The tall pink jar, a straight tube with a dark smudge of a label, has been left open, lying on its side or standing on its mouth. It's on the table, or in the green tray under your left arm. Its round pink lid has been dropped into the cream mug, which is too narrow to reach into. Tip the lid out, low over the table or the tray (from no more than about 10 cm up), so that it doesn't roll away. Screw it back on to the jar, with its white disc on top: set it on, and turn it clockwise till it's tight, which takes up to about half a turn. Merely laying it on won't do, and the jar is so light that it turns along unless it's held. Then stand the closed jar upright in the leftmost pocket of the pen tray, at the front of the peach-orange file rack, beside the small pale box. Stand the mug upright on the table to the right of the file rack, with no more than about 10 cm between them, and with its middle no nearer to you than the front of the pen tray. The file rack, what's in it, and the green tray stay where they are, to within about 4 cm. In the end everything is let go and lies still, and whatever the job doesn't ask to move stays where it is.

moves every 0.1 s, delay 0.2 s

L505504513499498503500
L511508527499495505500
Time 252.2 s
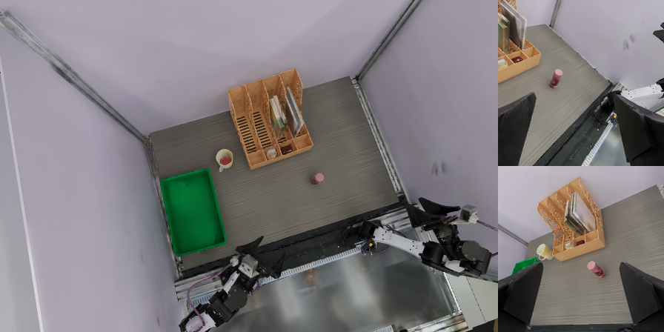C578 R644764276464507593581552528089 L523765241556496583575460447090

L517512539498494508500
L521509531499499507500
L519507532500499506500
L513504533502497505500
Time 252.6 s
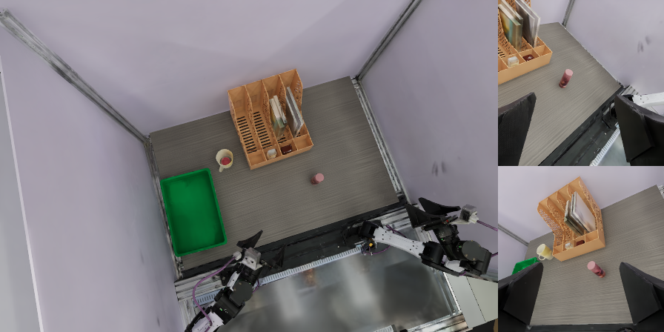C578 R644764276464507593581552528089 L526770249550505587581463455090

L510502537503495505500
L510499529504498504500
L509503532503498505500
L506505533503497505500
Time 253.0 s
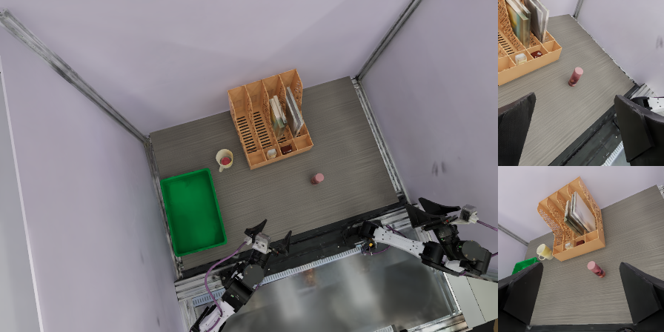C578 R644764276464507593581552528089 L529775259545511589586467461090

L504506538503496505500
L505502529503498504500
L504505530503499504500
L501506531503499504500
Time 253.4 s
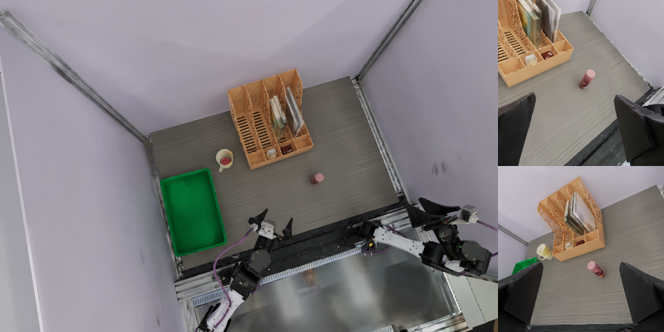C578 R644764276464507593581552528089 L530780270539516591590472467090

L498509537503497505500
L500503527504498503500
L500507528503499504500
L497509529503499504500
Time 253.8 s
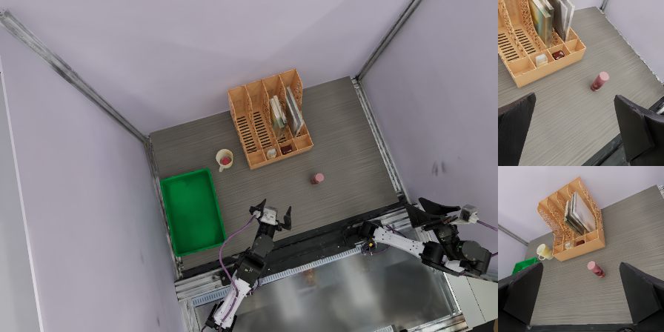C578 R644764276464507593581552528089 L530787281533522592593477472090

L492509534503497504500
L495504527504499503500
L495507527503499503500
L493509527503499504500
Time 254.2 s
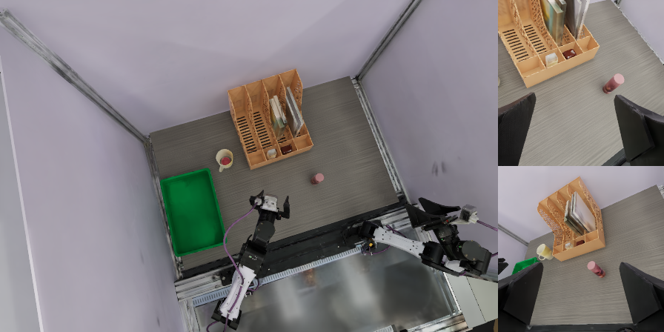C578 R644764276464507593581552528089 L527794289528526592595480477090

L488512532502498504500
L492508525502499503500
L491511524502500503500
L490510524503500503500
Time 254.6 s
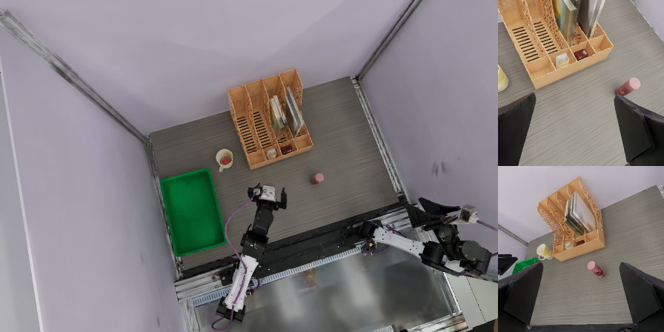C578 R644764276464507593581552528089 L524801298523531592597484482090

L485514529503499504500
L489510524503499503500
L489513523502499503500
L487512522502500503500
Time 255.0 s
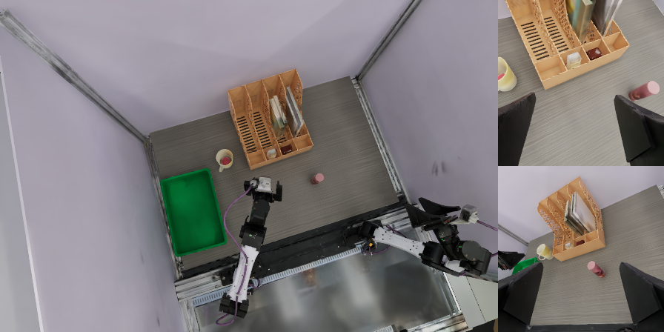C578 R644764276464507593581552528089 L519808305518535592598486486090

L481515526502499504500
L485511521502499503500
L485514520502500503500
L485513519502500503500
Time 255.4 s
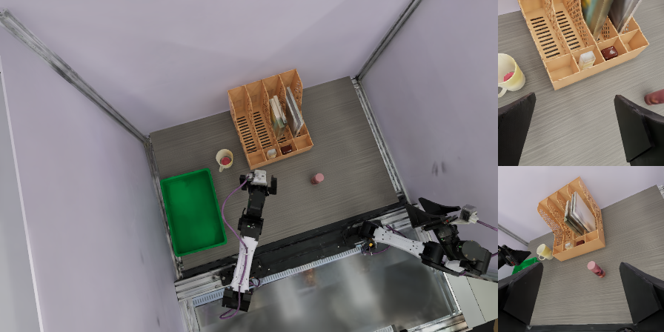C578 R644764276464507593581552528089 L513816311513539591599489490090

L480517523502499503500
L483513519502499503500
L483515517502500503500
L482514516502500503500
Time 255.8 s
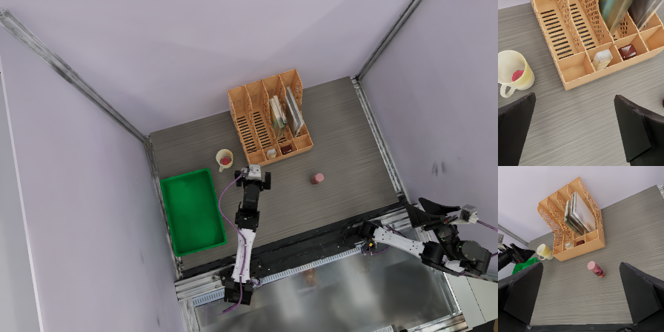C578 R644764276464507593581552528089 L507824316509543590599491494090

L477518519502499503500
L482513516502499503500
L482517514501500503500
L481516513502500503500
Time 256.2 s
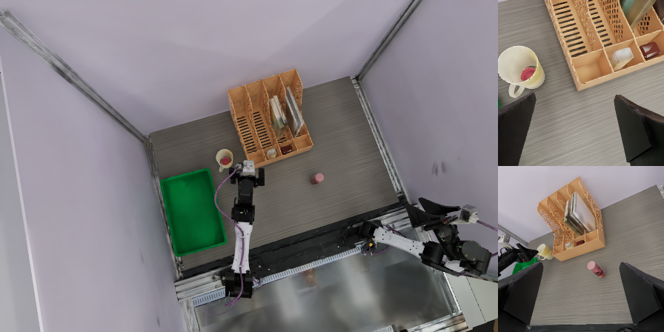C578 R644764276464507593581552528089 L500832319505546589600494498090

L476519515502500503500
L480515512
L480516511501500502500
L480515510502500502500
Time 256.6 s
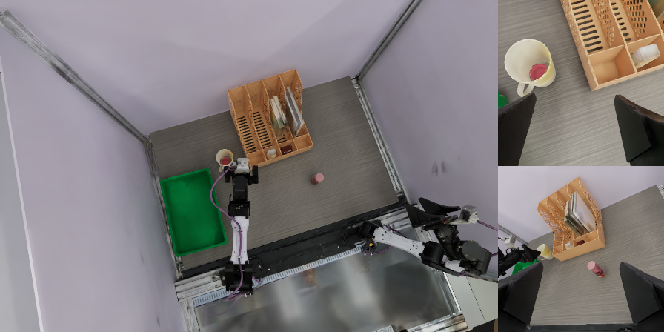C578 R644764276464507593581552528089 L493841322501549587600496502090

L475520512501500502500
L480516509
L480518508501500502500
L483514507502501502500
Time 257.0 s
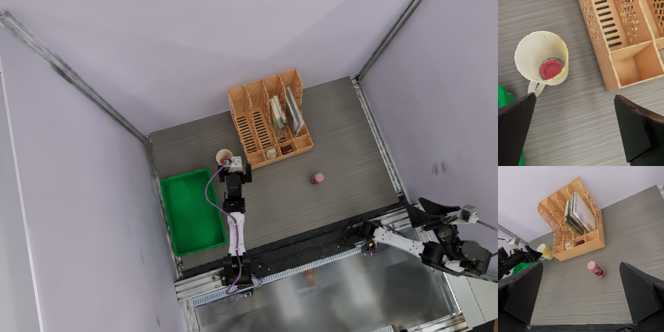C578 R644764276464507593581552528089 L485849323497553585600497505090

L483513507502501502500
L483514506
L485511505502501502500
L489507506503501502500
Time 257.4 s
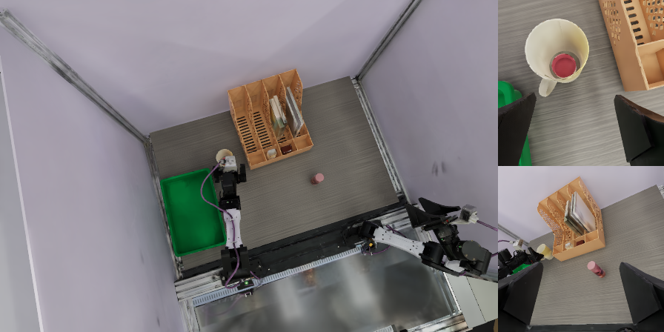C578 R644764276464507593581552528089 L480856324495555583600498507090

L491504507503502502500
L495500507503502502500
L495499505503502502500
L495499505503502501500
